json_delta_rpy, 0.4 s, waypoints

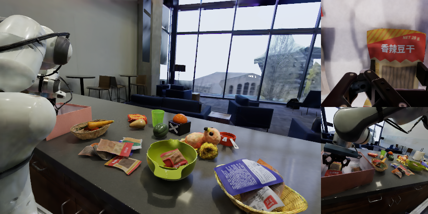R 450 603 35, -3 25 -97, -8 96 25, 62. Camera -127 -444 382, 89 39 -23, 41 -91 4

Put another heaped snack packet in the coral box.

{"arm": {"position": {"x": 1.5, "y": 1.5, "z": -5.1}, "rotation": {"roll": -0.3, "pitch": -0.7, "yaw": -0.1}, "grip": 0.70}}
